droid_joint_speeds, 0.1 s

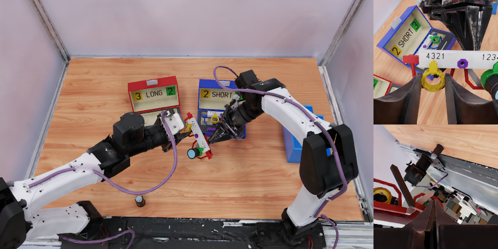R joints 22 98 77 -60 -46 52, 236 -57 179, -17 70 -69, -48 -67 -56, 0. L joints -45 63 37 13 13 20, 250 21 221, 51 -83 -21, -85 -45 -29, 29. Camera -184 -10 942, 53 3 -85, 3 -100 -2

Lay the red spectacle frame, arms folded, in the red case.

[0.07, -0.05, 0.03, 0.14, 0.05, 0.10, 1.00, 0.00, 0.00, 0.00, 0.00, 0.00, 0.00, 0.80]
